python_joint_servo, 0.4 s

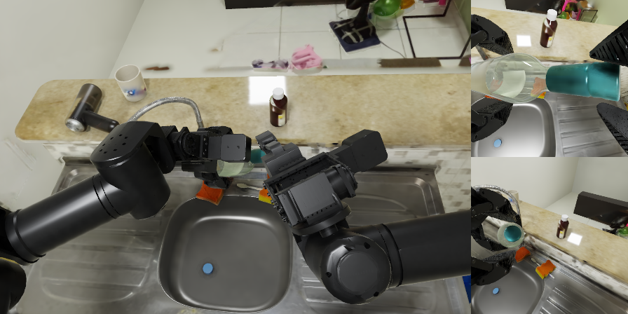R joints -107 -24 86 -127 -161 -73 -72, 510 47 508, 71 26 -66, -54 -41 -74, 54. L joints -106 52 -91 -111 27 49 -49, 580 140 400, 46 -33 -82, -87 2 -50, 76. Camera 97 10 1067, 59 15 -80, 10 -99 -11
right.servo_j([-1.870, -0.421, 1.505, -2.212, -2.810, -1.279, -1.258])
right.gripper.move(0.054)
left.servo_j([-1.856, 0.909, -1.594, -1.932, 0.478, 0.861, -0.848])
left.gripper.move(0.076)

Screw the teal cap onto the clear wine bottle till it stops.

right.servo_j([-1.879, -0.441, 1.489, -2.226, -2.819, -1.269, -1.268])
right.gripper.move(0.055)
left.servo_j([-1.855, 0.907, -1.595, -1.932, 0.479, 0.861, -0.851])
left.gripper.move(0.035)
